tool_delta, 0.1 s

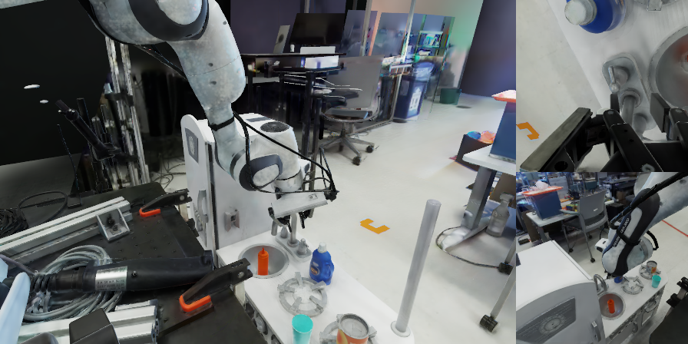R 115 509 739, 21 96 20, -96 24 -13, 36. Camera 647, 0 41 91, 100 0 0

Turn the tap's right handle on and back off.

R496491541507490471501
